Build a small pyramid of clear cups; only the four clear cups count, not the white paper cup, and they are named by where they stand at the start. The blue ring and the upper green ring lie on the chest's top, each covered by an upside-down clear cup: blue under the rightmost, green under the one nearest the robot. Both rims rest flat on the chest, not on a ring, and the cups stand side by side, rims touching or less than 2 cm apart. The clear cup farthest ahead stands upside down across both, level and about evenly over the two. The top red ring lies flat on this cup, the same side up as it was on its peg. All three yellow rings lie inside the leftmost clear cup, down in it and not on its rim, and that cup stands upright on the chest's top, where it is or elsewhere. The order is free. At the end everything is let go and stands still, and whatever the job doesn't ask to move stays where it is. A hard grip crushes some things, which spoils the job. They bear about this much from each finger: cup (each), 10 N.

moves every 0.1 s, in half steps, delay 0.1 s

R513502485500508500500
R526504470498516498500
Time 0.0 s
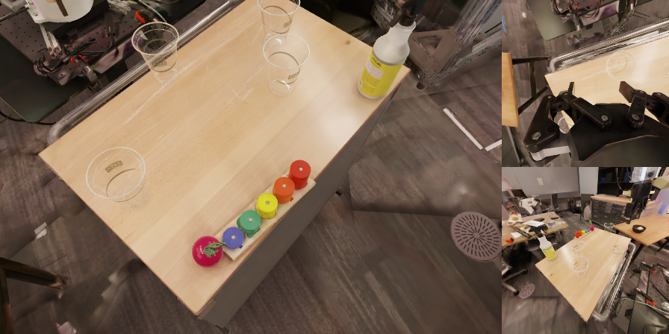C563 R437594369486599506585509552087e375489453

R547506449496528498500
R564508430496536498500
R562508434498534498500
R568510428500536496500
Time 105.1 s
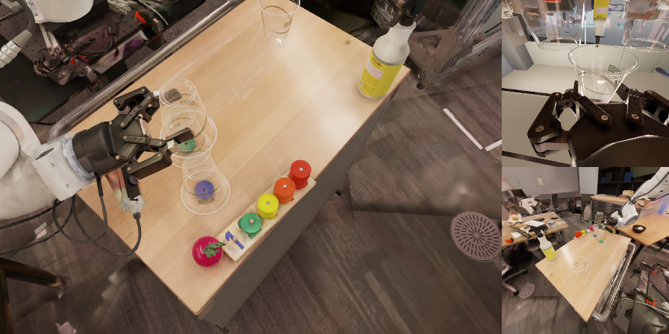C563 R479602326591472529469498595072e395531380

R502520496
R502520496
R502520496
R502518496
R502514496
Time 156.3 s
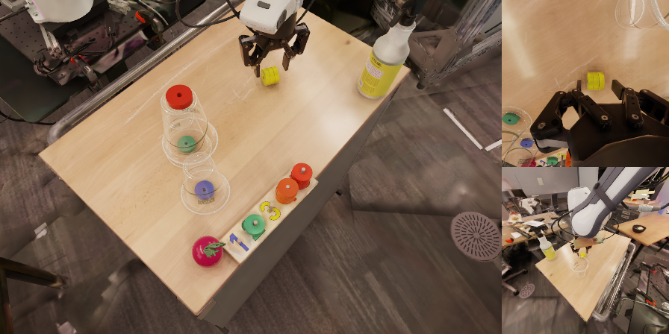C563 R513641381499600500596500530062e429509431

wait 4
R500500500500500500460
R500500500500500500460
R500500500500500500462
R500500500500500500472
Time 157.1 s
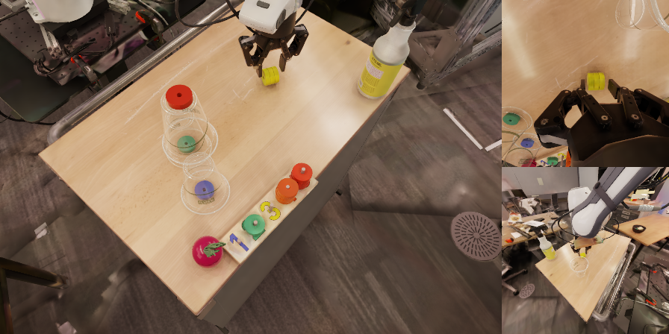C563 R513641381499600500596500530045e429509431

R500500500500500500481
R500500500500500500490
R500500500500500500491
R500500500500500500491
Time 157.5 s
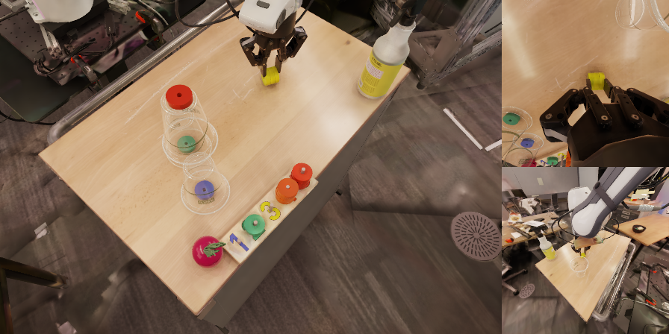C563 R513641381500600500596500530030e428508431

R500500500500500500491
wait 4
R500478502
R500456502
R495420518500496500490
R488394535500492502490
R479374555500484504490
R472366570498480504490
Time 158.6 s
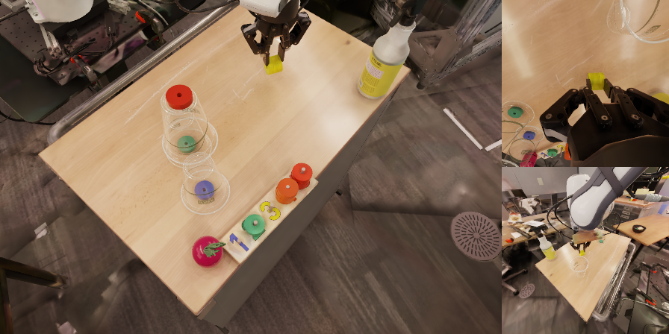C563 R514631383501600501595498531030e424504433

R473372586498478504490
R476380596496476504490
R488414597496478504490
R497446588496482504490
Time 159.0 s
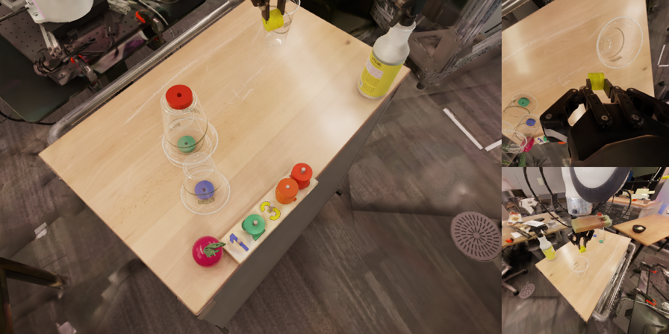C563 R512612395502600502591498542030e412497438

R503474574496486504490
R503492546494492506490
R504504534494494506490
R506506526494496506490
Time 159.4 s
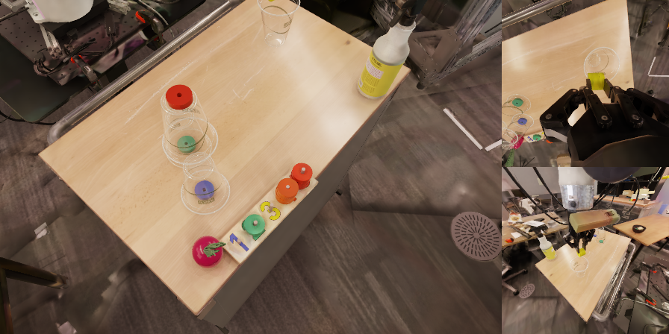C563 R513607407502600503587497550030e407494441

R507506524494496504490
R509506521494498504490
R509506517494498504490
R509508515492498504490
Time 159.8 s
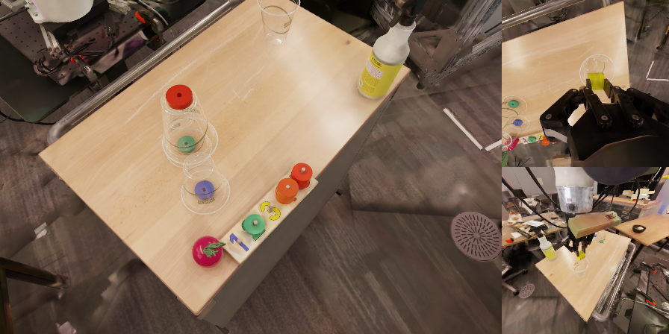C563 R514607411501600503585497553030e408494441

R511508513492500504490
R511510513492500504490
R513510511494500502490
R510510505494502502490
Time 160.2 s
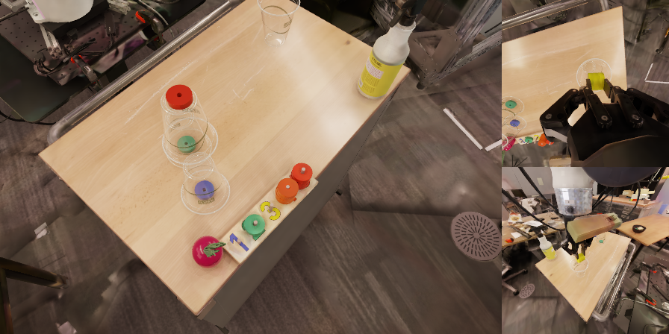C563 R515608414501600503584498555030e408494442

R510510499494502502490
R510508497494504502490
R512508495494504502490
R512508495494504502490
R512508495494504502490
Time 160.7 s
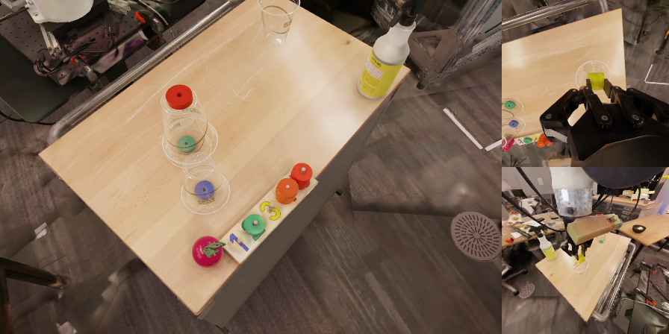C563 R515608415500600503584498555030e408494442

R512506495494502502490
R512504497
R514502495
R512500495
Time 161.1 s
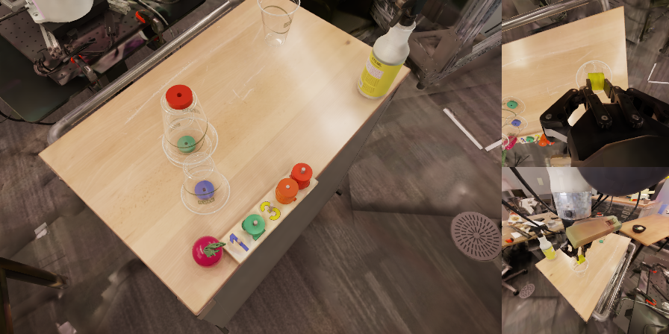C563 R515609415499600501584500554030e409495442

R508498496
R504498498
hold
hold
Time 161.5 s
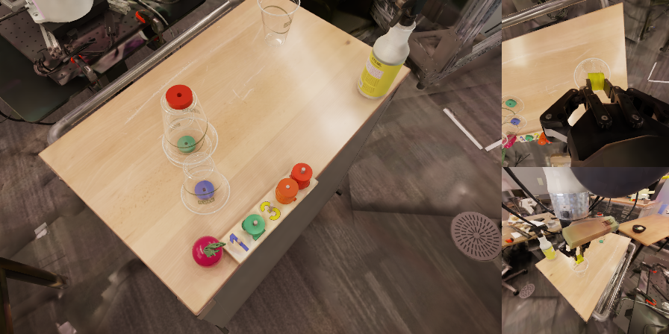C563 R516609415499600500584500554030e410495442

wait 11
R498518498
R498536498
R498556496
R502572494
R504574494
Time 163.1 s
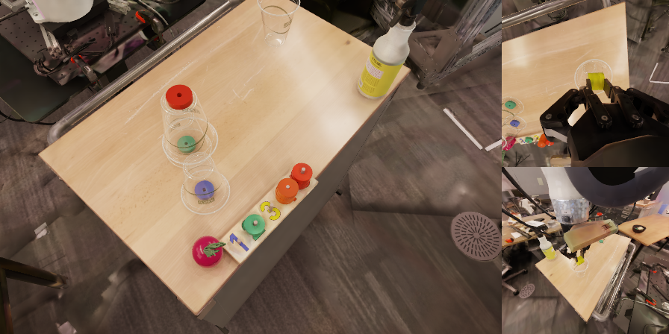C563 R516613415498600500584501554030e412496442

R506570496
R506550498
R506540500
R506534500
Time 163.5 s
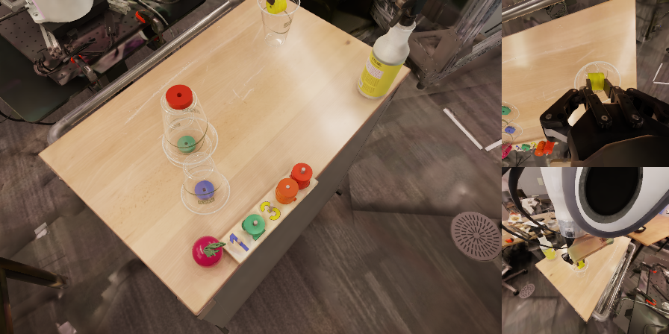C563 R516622414497600500584502554030e416498441

R506526502
R504526502
R504526502
R504526502
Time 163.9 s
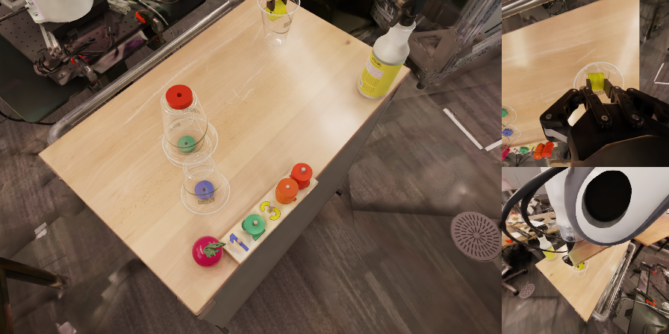C563 R516625414497600499584503554030e418499441

R504522504
R504522504
R504524504
R504524504
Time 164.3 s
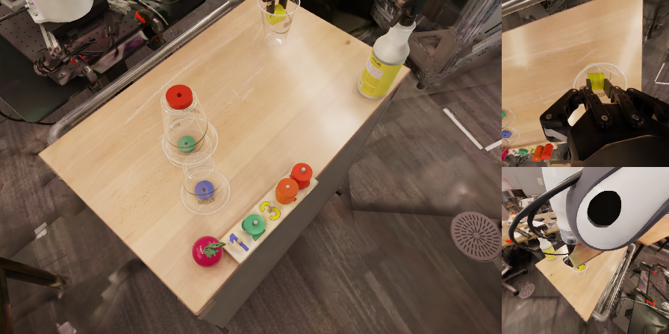C563 R516627414497600499584503554030e419500441

R504522504
R504516504
R504510506
R504508506504500496490
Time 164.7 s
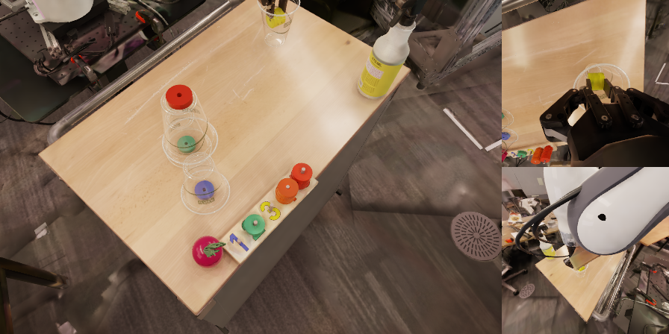C563 R516629413497600499584503554030e420500441

R504506506504500496490
R502506504
R500506504
R500504502
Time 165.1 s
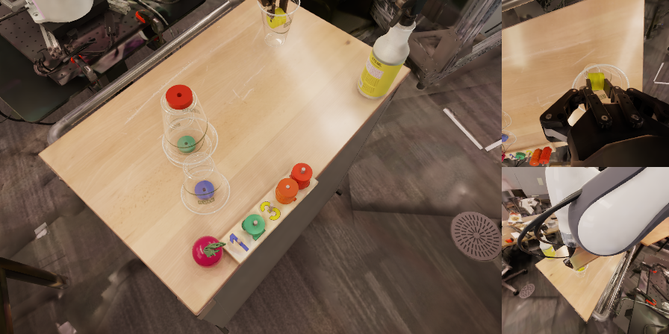C563 R516630414499600500584501554030e420500441

hold
hold
hold
hold
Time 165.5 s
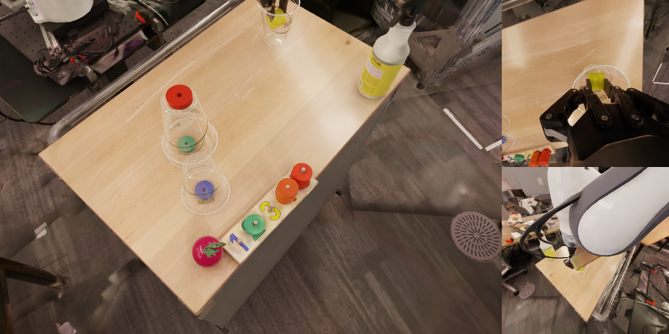C563 R516630414499600500584500554030e420501440

hold
R500498500500500500514
R500498500500500500508
R500498500500500500507
hold
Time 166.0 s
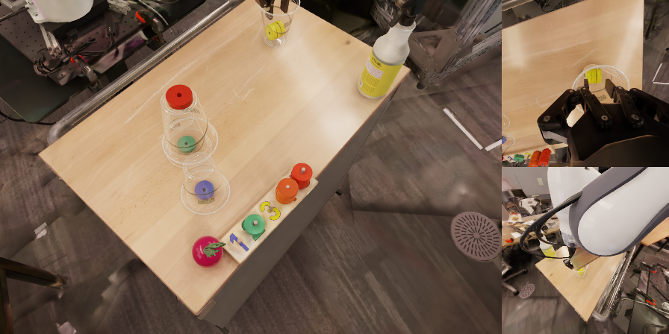C563 R516630414499600500584500554039e420501440

hold
hold
hold
hold
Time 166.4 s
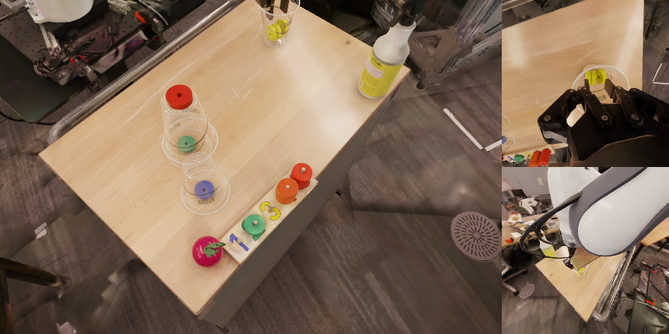C563 R516630414499600500584500554037e420500440

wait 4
R500478500
R500456500
R500424500
R496396500
R492380500
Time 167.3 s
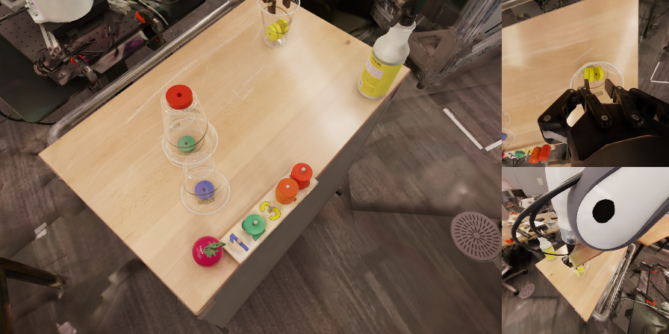C563 R518625414501600501584499554037e418499441

R488372499
R486380497498500504540
R486390495496500504540
R486410493496500506540
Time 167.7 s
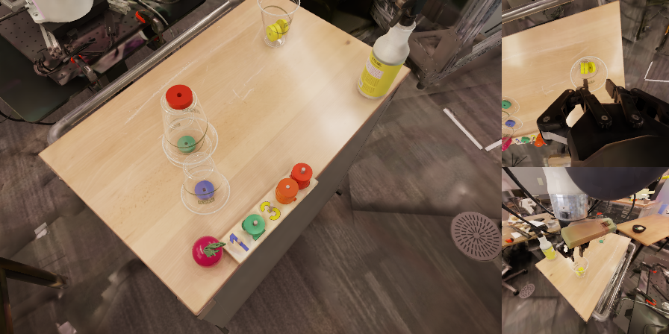C563 R518608415502600502584497554044e410495442

R485426491496502506538
R487454489495502508529
R487476489495502508521
R489492489495502508512
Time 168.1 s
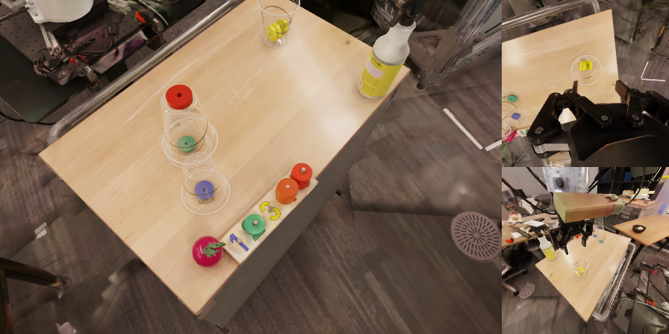C563 R518597415503600503584496554079e405493443

R489498489495502508500
R489498489494502506500
R489498489494502506500
R493498490494502506500
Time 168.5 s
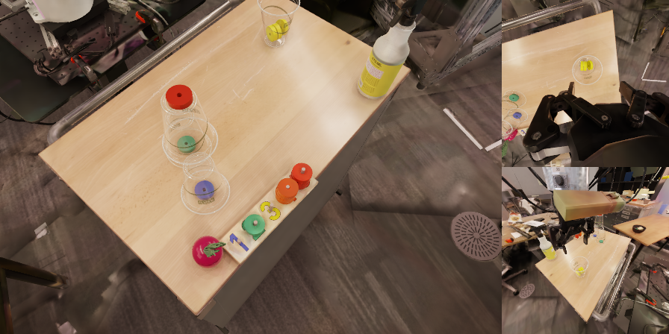C563 R517597415502600502584497555087e405493443

R496498494496502504500
R500498498
hold
hold
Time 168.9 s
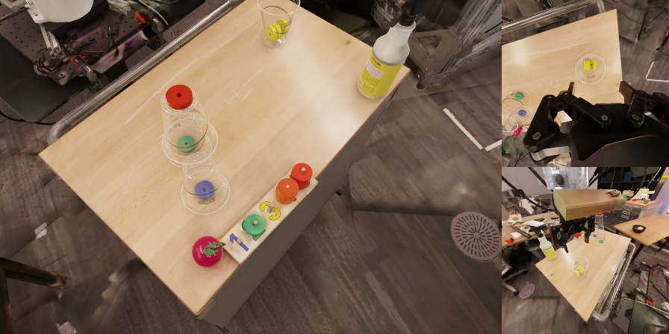C563 R516596414499600500584500554087e405493443

hold
hold
hold
hold
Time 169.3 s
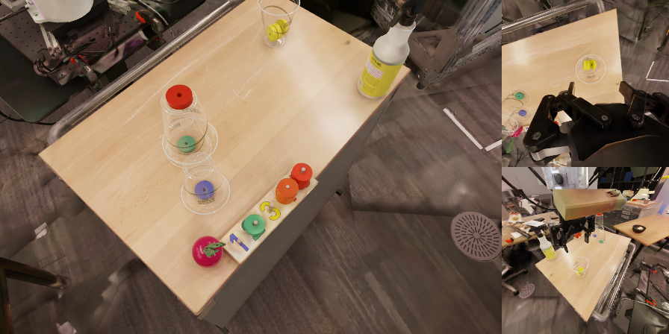C563 R516596414499600500584500554087e405493443

hold
hold
hold
hold
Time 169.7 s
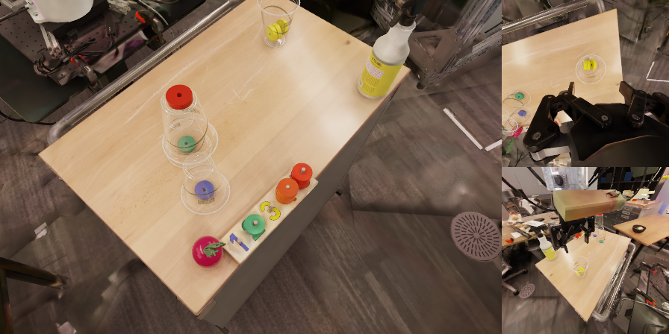C563 R516596414499600500584501554087e405493442

hold
hold
hold
hold
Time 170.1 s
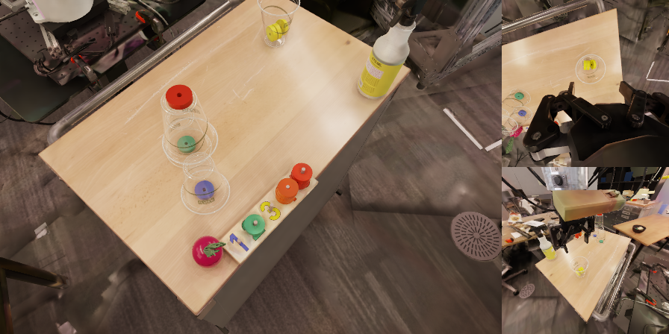C563 R516596414499600500584501554087e406493442

done
